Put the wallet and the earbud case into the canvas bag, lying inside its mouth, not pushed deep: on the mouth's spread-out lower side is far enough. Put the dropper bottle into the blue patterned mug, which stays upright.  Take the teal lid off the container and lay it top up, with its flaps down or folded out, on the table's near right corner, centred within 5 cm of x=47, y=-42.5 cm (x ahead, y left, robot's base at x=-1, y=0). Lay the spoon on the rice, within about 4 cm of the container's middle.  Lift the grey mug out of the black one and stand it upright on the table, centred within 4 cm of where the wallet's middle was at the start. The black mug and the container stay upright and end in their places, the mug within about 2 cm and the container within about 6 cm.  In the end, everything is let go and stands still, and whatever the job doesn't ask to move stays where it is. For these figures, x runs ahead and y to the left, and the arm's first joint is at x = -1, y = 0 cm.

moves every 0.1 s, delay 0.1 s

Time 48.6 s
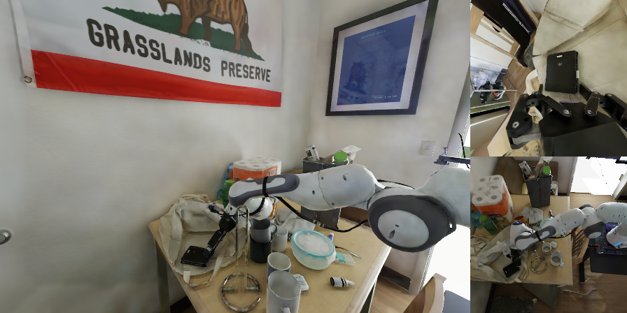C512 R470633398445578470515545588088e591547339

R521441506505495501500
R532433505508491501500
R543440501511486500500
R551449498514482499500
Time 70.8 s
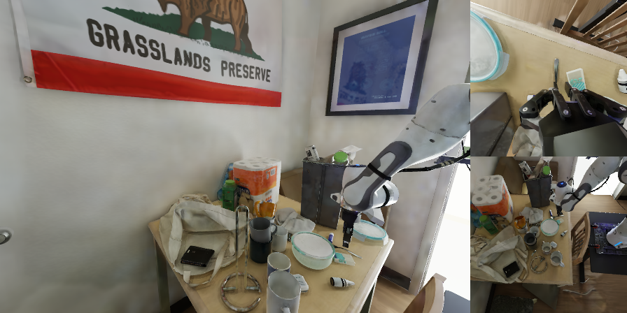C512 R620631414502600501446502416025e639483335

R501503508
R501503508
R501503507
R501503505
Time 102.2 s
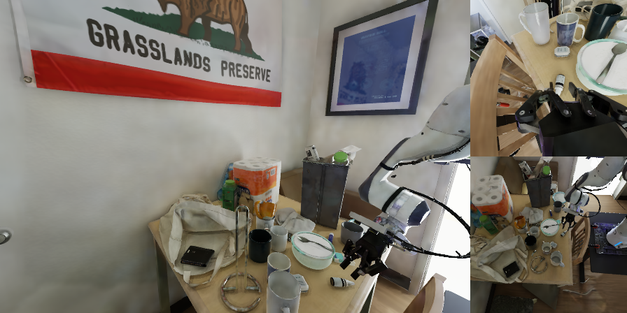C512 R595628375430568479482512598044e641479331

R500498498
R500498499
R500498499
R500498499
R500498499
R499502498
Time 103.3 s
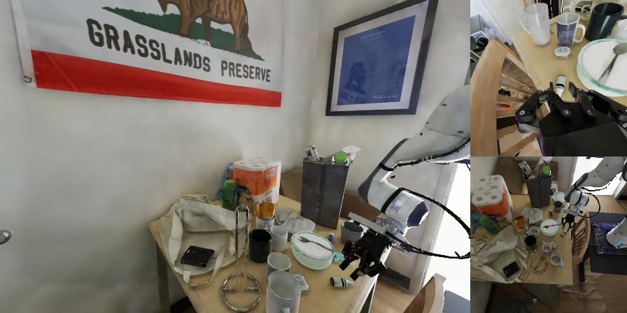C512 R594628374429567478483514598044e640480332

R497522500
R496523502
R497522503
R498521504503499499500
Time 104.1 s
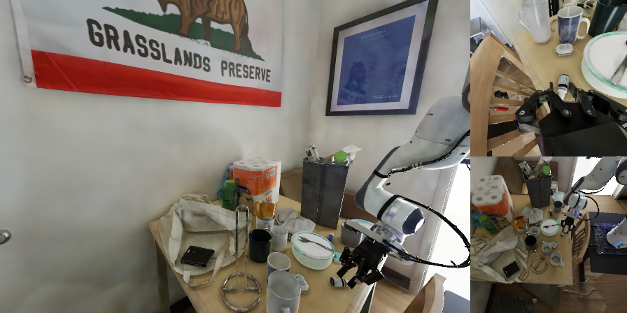C512 R591634373428566477483515597044e638484336

R502511504503499498460
R502511504503499498460
R502511504503499498460
R502510503502499499469
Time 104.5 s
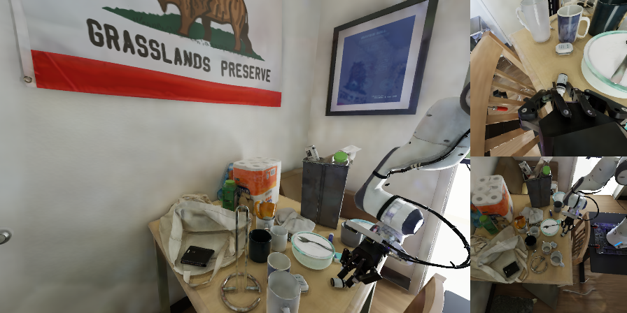C512 R591635373428566478483514597028e638484337

R502509502502499499475
R502509501501500499476
R503509500500500498478
R503509500500500498478
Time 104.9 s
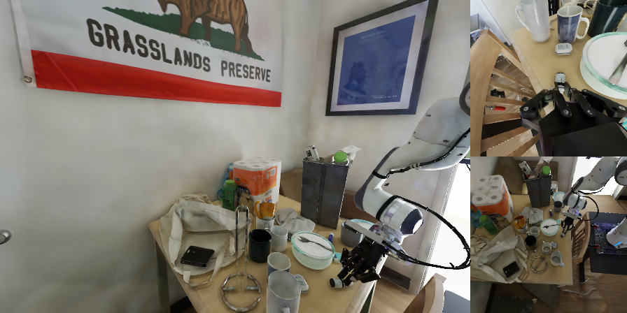C512 R591635374428566478482512598022e638484337

R503509499500500498478
R503509499
R503509499
R503509499
R503509499
R506499500
R509489501
R513476502
R517463503
R515463501
R510468497
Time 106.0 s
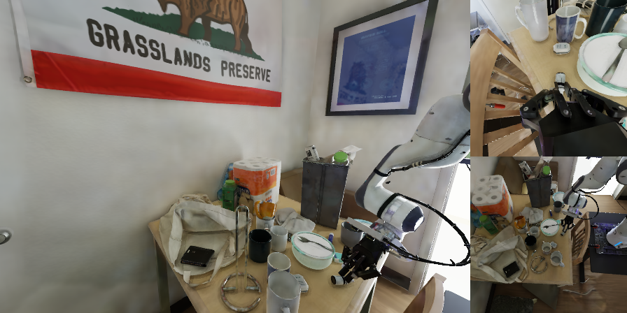C512 R593633376429568479482511598022e639483335

R506475491
R504482488
R504485488497499500490
R504486489497499500490
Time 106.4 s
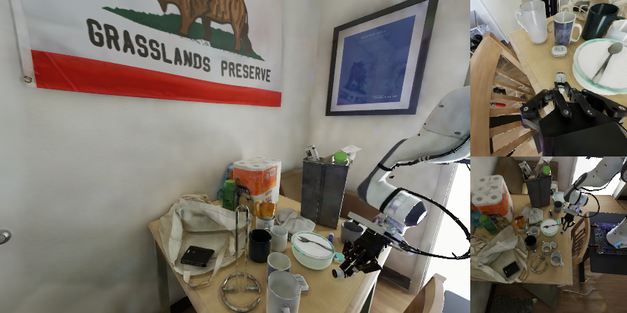C512 R595629377430568480483510598022e640480332

R503486492
R501488495
R500492497
R500497498
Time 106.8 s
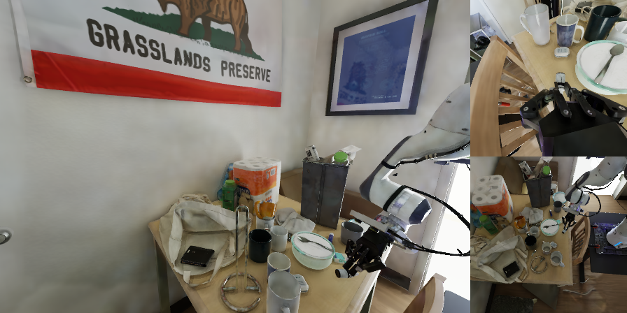C512 R595626375430568479482512598022e641478330

hold
R500503501
R500503501
R500503502
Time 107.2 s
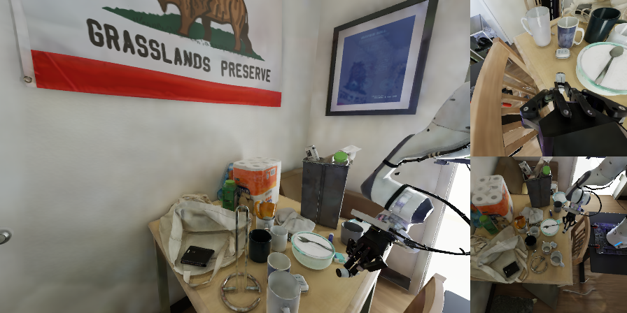C512 R596625374430568478482513598022e642478329

R500503502
R500503502
R500503502
R499503502
R499503502
R499502502
R499502502
R499501502
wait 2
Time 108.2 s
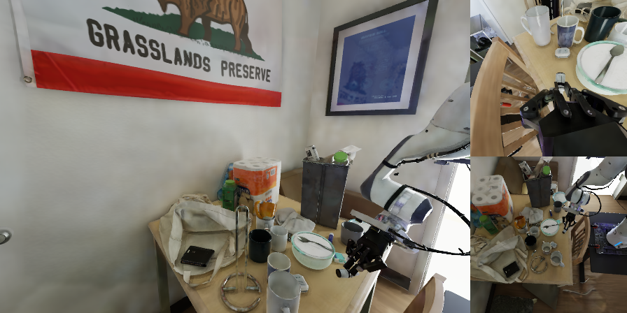C512 R596625375430568478482513598022e641478329

hold
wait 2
R488489501506496497490
R476479502512492494490
R466469502518489491490
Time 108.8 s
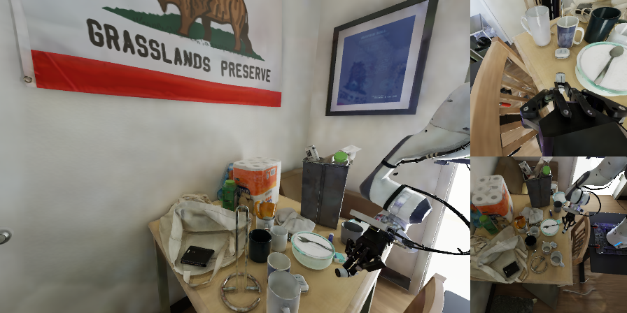C512 R594625375430568478481512597022e641478328

R461462502521487488490
R462458499522486487490
R466458497521487486490
R470459497520487486490
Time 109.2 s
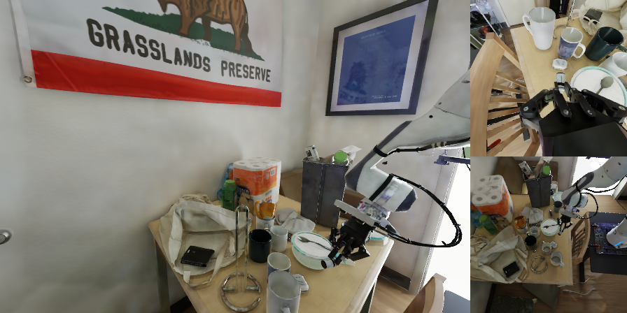C512 R581616377440578482466496594022e638473319

R471461498520487486490
R472463499519487486490
R471465499519487486490
R470468501518487486490
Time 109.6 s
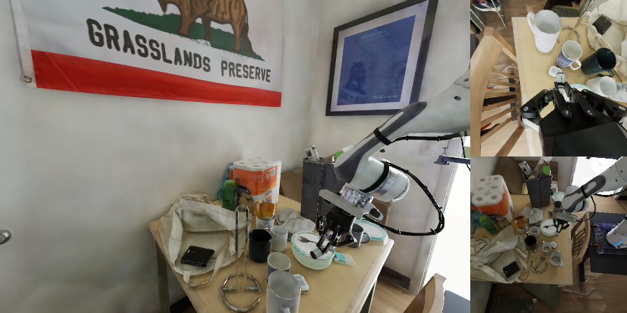C512 R571606377454588488449485585022e638469308

R468469503518487487490
R465473505517487487490
R462476506517486487490
R460482505516486487490
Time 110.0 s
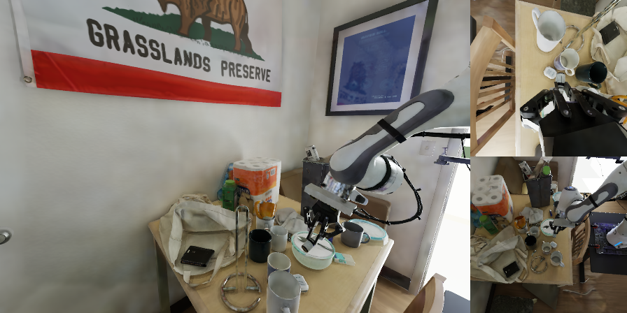C512 R561599377469595496433481572022e637468303

R458487505515485488490
R458494504514484488490
R459500504512484488490
R462505503510484487490
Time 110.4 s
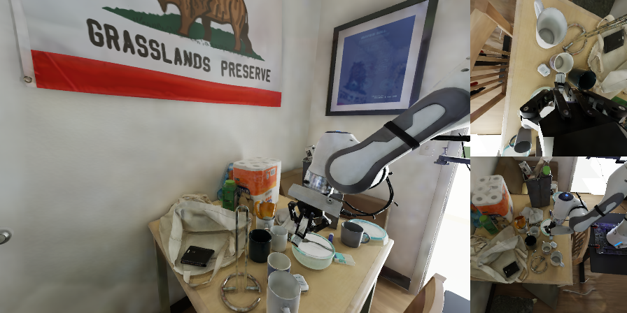C512 R552595378483598508419482555022e634468304

R464508502509484486490
R469510502507487488490
R472512501506489490490
R478514501504492493490
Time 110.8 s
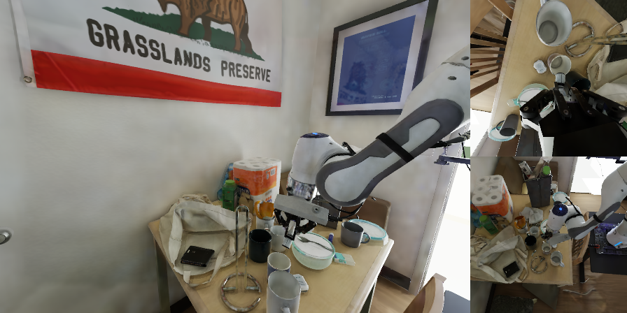C512 R544597378495599516409489540022e628471308

R483514501503494495490
R487513500502496496490
R489510500501497497490
R490508499
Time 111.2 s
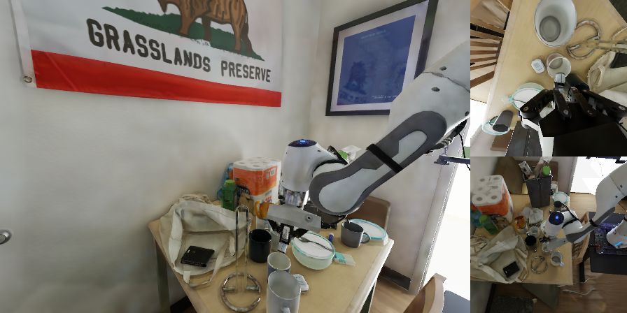C512 R541602379500598518406494533022e623474311

R491507499
R492507498
R493507498
R492505497
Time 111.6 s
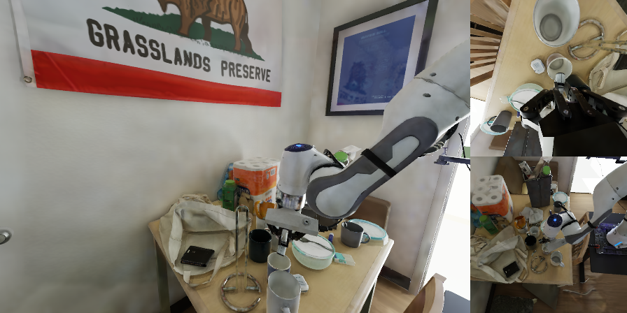C512 R540605379501598518405495532022e621475312

R492502497
R491500497
R491499498
R491498498
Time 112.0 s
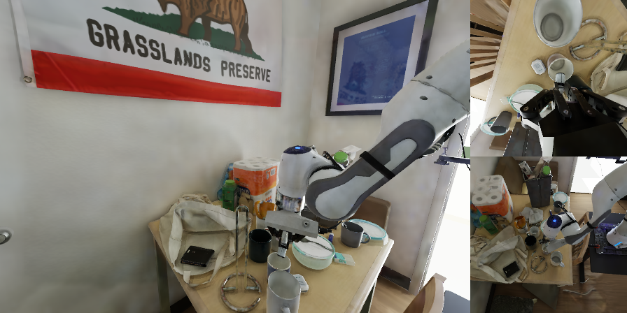C512 R540606379502598518405496532022e621476313

R491498498
R492499498
R494500499
R497501500
hold
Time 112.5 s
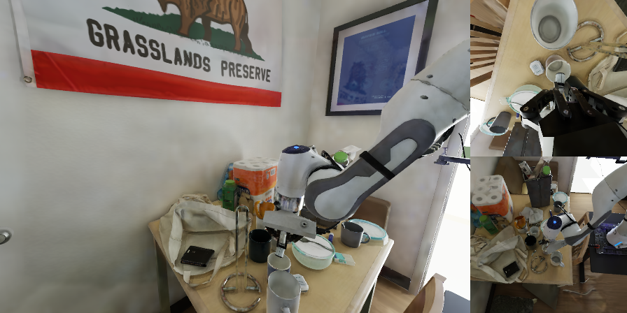C512 R538606378502598518405496532022e620476313

hold
hold
hold
hold
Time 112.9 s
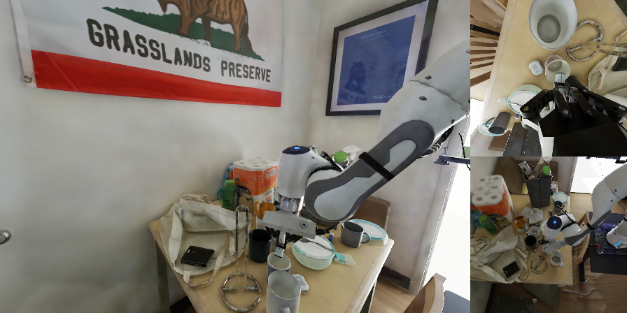C512 R538606379501598519405495532022e620476313

hold
R500512497
R499524496
R499523495
R499527495
R499525495
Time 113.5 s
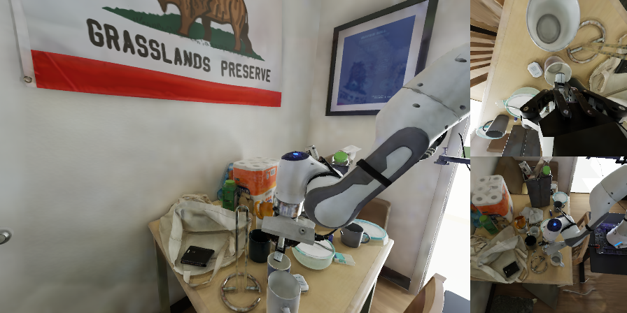C512 R537611378501598519405495532022e618478315

R500518496
R500516497
R500514497
R500510498
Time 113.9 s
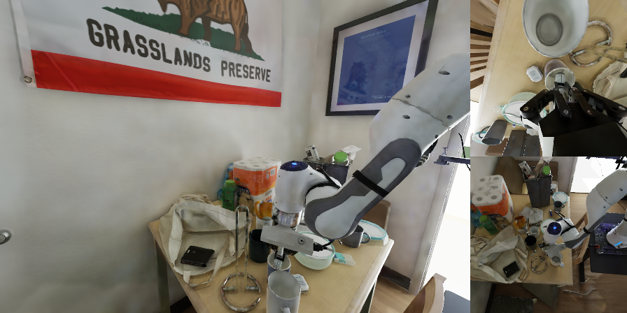C512 R537617377501598518405495532022e615480317

R500510498
R500510498
R499510499
R499510499
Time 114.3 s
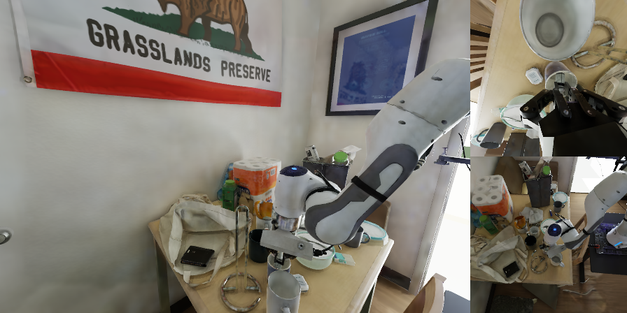C512 R537620377501598518405495532022e614482317

R499510499
R499510499
R499508499
R499505500501500500514
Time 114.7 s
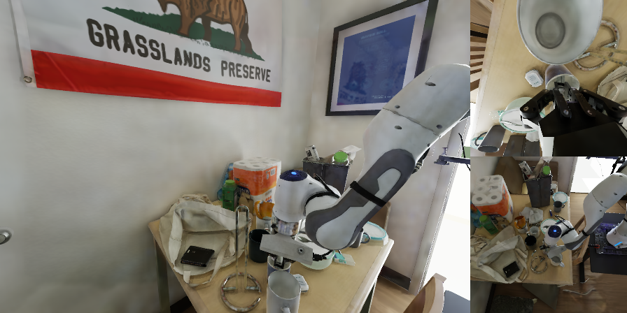C512 R537623376501598518405495532022e612483318

R499502501501500500512
R499500501501500500512
R500500501500500499505
hold
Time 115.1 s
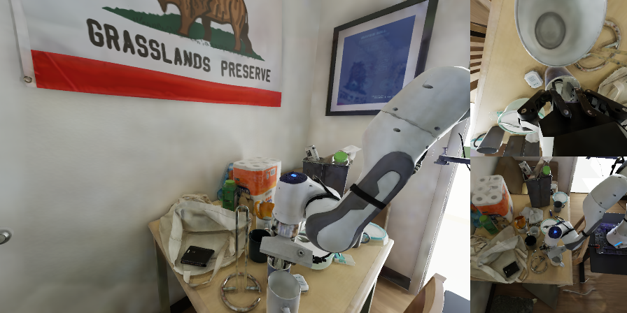C512 R537624376501598519405495531034e612483318

hold
hold
hold
hold
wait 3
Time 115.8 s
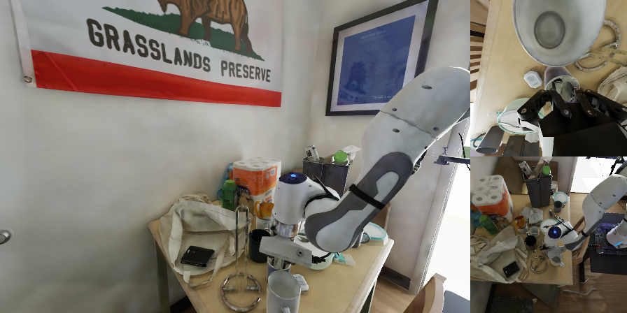C512 R536624376501598519405495531034e611484318

hold
hold
hold
R500478495
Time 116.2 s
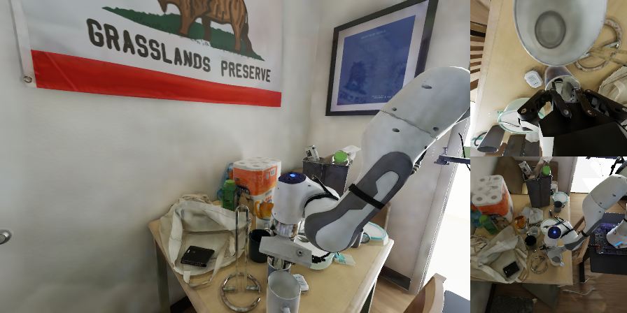C512 R537624376502598519405495532034e612483318

R500456491500501501500
R503450489500502502500
R507451487499504503500
R514463486498506504500
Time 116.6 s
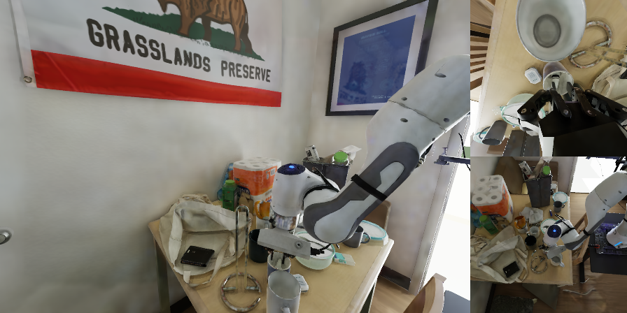C512 R535616376501598520406495533034e614481316

R520475486496508505500
R526484487495511506500
R530488489495513507500
R536493490495517510514
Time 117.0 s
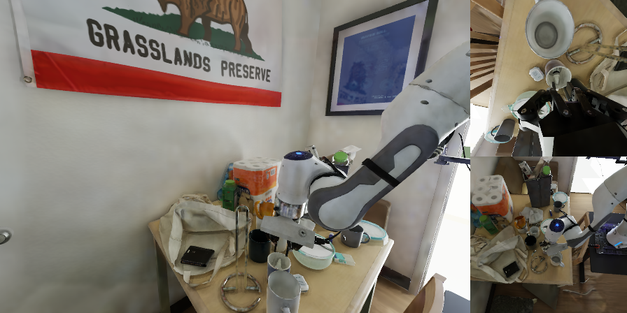C512 R537609375500598518408492539034e619476312

R540496490494521512514
R540502491494522513525
R538505492495521512516
R531511493495520511528
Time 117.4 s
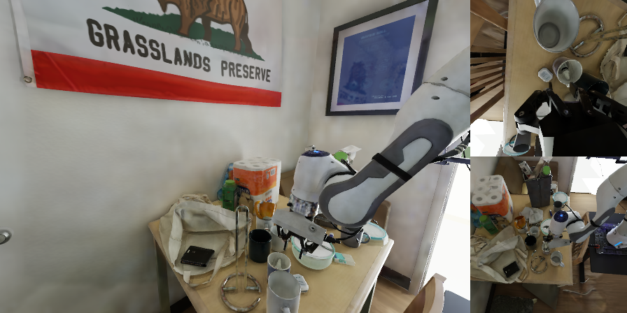C512 R548610374495599512419489558052e625473310

R526515494496519510520
R519518495495521511511
R514521496495524511500
R509519498495526510500
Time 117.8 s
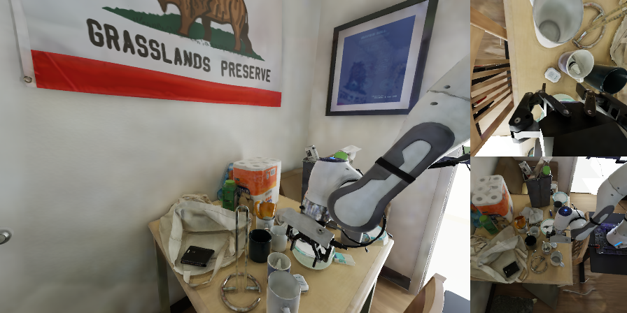C512 R555615373489599507434487574076e627473311

R505518500495527509500
R502516501494527508500
R501516501494528508500
R500518503495525507500
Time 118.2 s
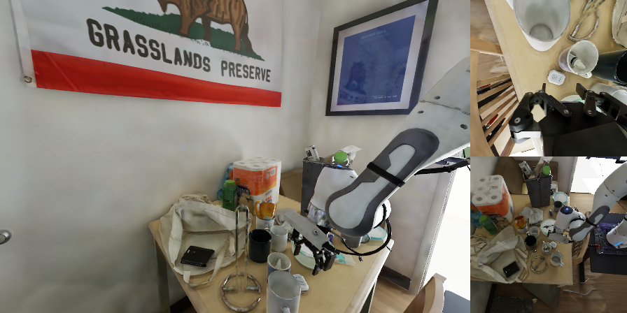C512 R556620372483599503455490589076e625474314

R499519504496520505500
R498519505497516504500
R497516506498513504500
R496512507499511504500
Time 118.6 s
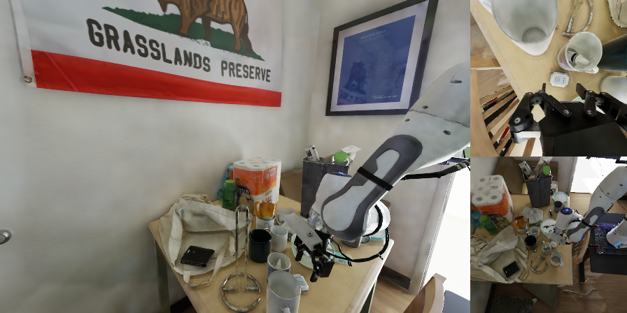C512 R556626372480598501472494596076e623477317

R496510507500508503500
R497509507501506503500
R497509506502505503500
R497509506502505502500
